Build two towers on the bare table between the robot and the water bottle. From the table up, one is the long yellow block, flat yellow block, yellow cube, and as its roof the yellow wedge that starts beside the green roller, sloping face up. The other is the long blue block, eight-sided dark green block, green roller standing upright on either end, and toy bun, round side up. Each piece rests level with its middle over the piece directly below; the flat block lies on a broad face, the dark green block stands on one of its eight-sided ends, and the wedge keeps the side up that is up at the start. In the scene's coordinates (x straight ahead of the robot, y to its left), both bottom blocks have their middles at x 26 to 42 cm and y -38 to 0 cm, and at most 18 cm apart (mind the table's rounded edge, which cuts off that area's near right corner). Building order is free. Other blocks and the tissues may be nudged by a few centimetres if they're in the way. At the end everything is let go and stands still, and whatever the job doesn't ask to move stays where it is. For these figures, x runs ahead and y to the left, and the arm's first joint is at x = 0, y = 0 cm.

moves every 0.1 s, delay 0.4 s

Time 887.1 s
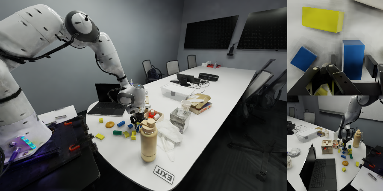C526 R492646394497600498592502462054e430489385

R500500500501500500460
R500500500500500500460
R499488501500500500469
R499476501500500500470
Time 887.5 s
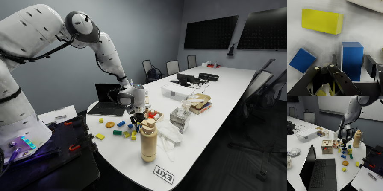C526 R493647394499600499593501463046e430489384

R502456507500496500470
R503438512500491500490
R485434500499482501490
R466437486498476503490
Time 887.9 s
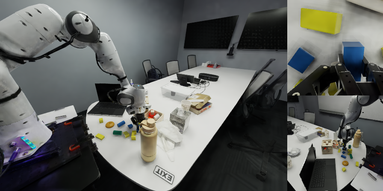C526 R493646394499600500593501463030e430488384

R450457464498470504490
R443474448497467504490
R446490439498464503490
R450500438499463502490
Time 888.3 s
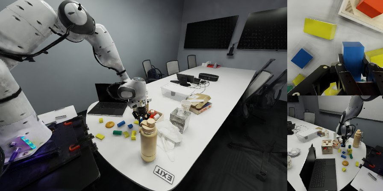C526 R497634398503600501596498474030e427480382

R457506438499462502490
R462508439500462501490
R468511441500465501490
R472514443500467501490
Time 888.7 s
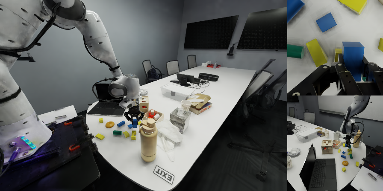C526 R484629386501600500600499507030e425469375

R478517451500473501490
R483522458500478501490
R487524471500484501490
R490525482500489501490
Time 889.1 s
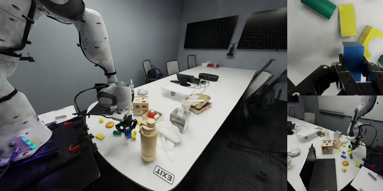C526 R474634367500600499590500543030e433468362

R492518492500493501490
R495512499500496501490
R498506502
R499503502
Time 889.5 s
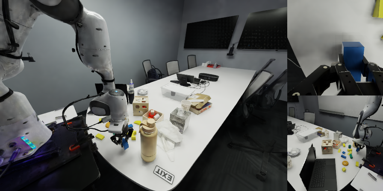C526 R471639354500600499579500561030e440472350

R499503501
R498503500
R498503499
R498502498
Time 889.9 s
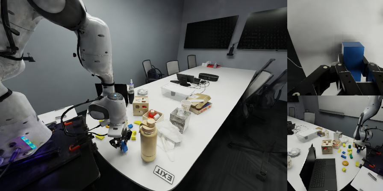C526 R469642353500600499577500564030e443475348

R499501498
R500501498
hold
hold
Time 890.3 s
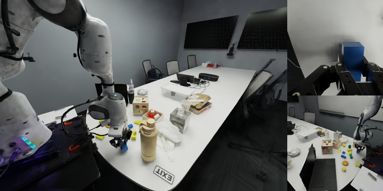C526 R469642354500600500576500565030e443475348

hold
hold
hold
hold
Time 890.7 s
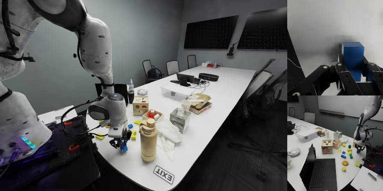C526 R469643353500600499576501565030e443475348

R500504500
R501508500
R501510500
R501510500
R501508500
R502505500
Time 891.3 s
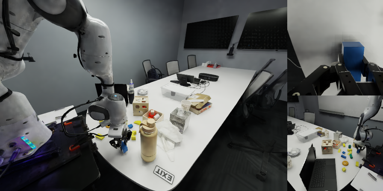C526 R469643353500600499576501565030e443476348

R502502500
R502500500
hold
hold
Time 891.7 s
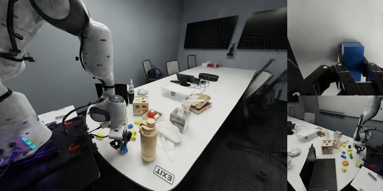C526 R469646353499600499576501565030e444478349

R501499499500500499524
R500499499500500499524
R500500499500500500524
R499500500500500500516
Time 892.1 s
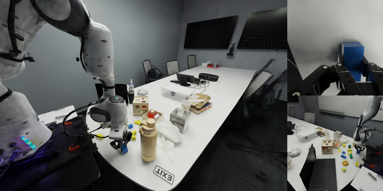C526 R469646353499600499576501565030e445478349

R498490500500500500506
R499480500
R500463503496498496500
R501447506492496493500
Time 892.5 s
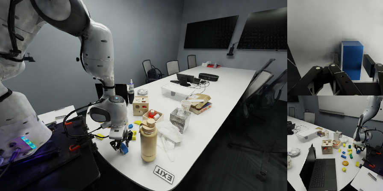C526 R470646353500600499576501565051e445478349

R507446518487494489508
R506455523489496490508
R508464532488495489506
R506475525491497491500
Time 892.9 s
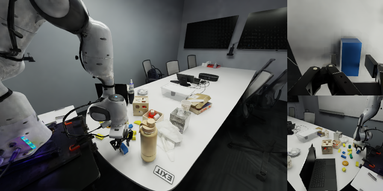C526 R471643352502600497575500566054e442476352

R515483525488496489500
R513491516490498492500
R523497522487496488500
R531504528485495486500
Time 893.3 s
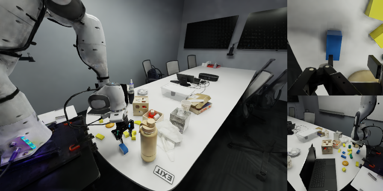C526 R475631360515598486571500571062e428469371

R539508533484494483500
R540514531485495484500
R540518525487496486500
R535521512490497490500
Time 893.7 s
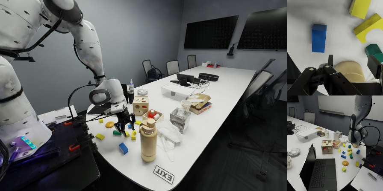C526 R480626366527593477567499574062e413473388

R530521503493499493500
R521516498496501497500
R512510497
R505505500
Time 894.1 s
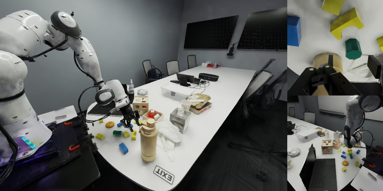C526 R490628376542584467562499578062e397488405

R501503501
R498503501500502502500
R497503501500502502500
R498502501
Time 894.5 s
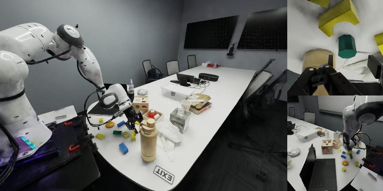C526 R496632376548580464560500580062e394499409

R498502500
R499501500
hold
hold
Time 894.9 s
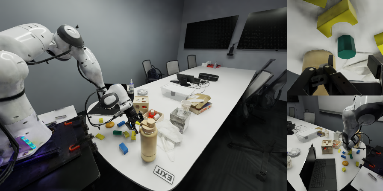C526 R496632376547580464562499578062e394500409

hold
hold
hold
hold
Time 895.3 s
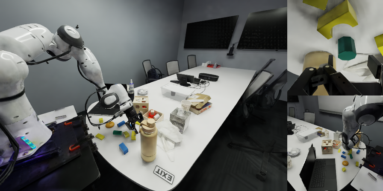C526 R496633376546581463562500578062e394500409

hold
R507505497500501500500
R514512495500502500500
R519520491
R522526488501503500500
R519528487
R514528490
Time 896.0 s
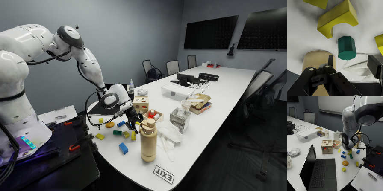C526 R497633376546581463562501579062e394501409

R508523494
R504518498
R502512502
R501508504
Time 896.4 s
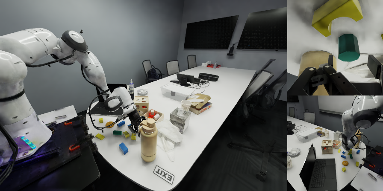C526 R502638372545580461564502577062e399506409

R501505504
R500504503
R500504503
R500503502
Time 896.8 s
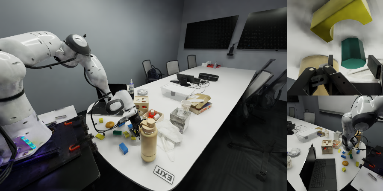C526 R503642370544580460564502577062e402510408

R501502502501500500460
R501500501501500500460
R500499502500500500460
R499499501500500500460
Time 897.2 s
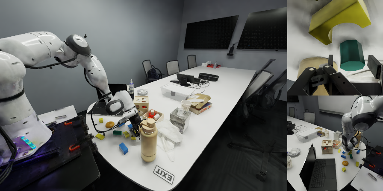C526 R503643371545580461564502577062e402510408

R498490501500500500461
R498480501500500501462
R495462503500503501462
R492447503499506501490
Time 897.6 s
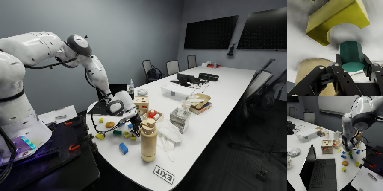C526 R504643371545581462564500577039e403510407

R469449493499512502490
R446459484499517502490
R430473471500522502490
R425482461499525501490
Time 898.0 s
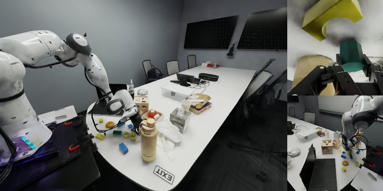C526 R505639372546580462564499576038e402508408

R432487455499524500490
R440489454499523500490
R450494459500519500490
R457499466501516500490
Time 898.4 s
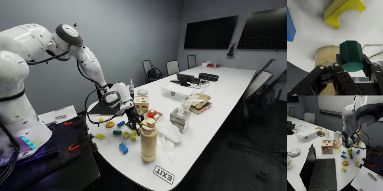C526 R494630369539581456575500567038e392499409

R467506478502512500490
R477510486502509500490
R486507494502507499490
R494502496502505499490
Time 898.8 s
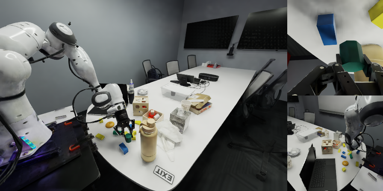C526 R477629356530580448586501552038e384497410

R498498497501504498490
R499497498501504498490
R499497499501503498490
R499497499501503498490
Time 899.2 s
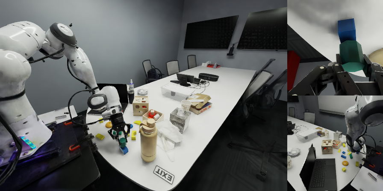C526 R470632352526580446589503546038e384497410

R499497499
R499497499
R499497499
R499497499
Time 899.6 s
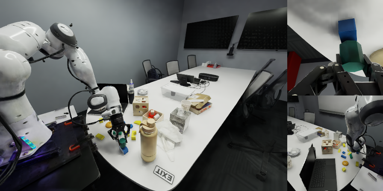C526 R470632352525581446589502545038e384497410

R499498500
R499498500
R500498501
R500498500
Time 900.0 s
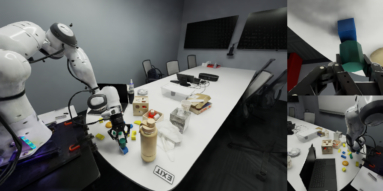C526 R470632352525581446590500543038e384497410

hold
hold
hold
hold
hold
